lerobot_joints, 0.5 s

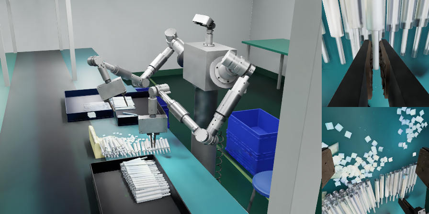R joints 156 -110 -64 -64 4 138 123, 442 -144 182, -35 8 -93, -91 21 36, 77. L joints 51 100 -49 -100 -35 110 28, 337 144 51, 0 0 -100, -98 21 0, 6. Camera 853 1677 856, -32 -88 -34, -94 34 0
{"right_j1.pos": 156.0, "right_j2.pos": -109.7, "right_j3.pos": -64.3, "right_j4.pos": -63.8, "right_j5.pos": 3.7, "right_j6.pos": 137.9, "right_j7.pos": 122.9, "right_grip.pos": 99, "left_j1.pos": 51.1, "left_j2.pos": 100.0, "left_j3.pos": -49.0, "left_j4.pos": -100.2, "left_j5.pos": -34.6, "left_j6.pos": 110.2, "left_j7.pos": 27.7, "left_grip.pos": 8}

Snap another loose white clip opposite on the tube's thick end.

{"right_j1.pos": 155.8, "right_j2.pos": -109.7, "right_j3.pos": -64.4, "right_j4.pos": -63.9, "right_j5.pos": 3.6, "right_j6.pos": 137.8, "right_j7.pos": 123.1, "right_grip.pos": 100, "left_j1.pos": 54.1, "left_j2.pos": 99.8, "left_j3.pos": -46.4, "left_j4.pos": -101.0, "left_j5.pos": -32.5, "left_j6.pos": 108.0, "left_j7.pos": 27.3, "left_grip.pos": 4}
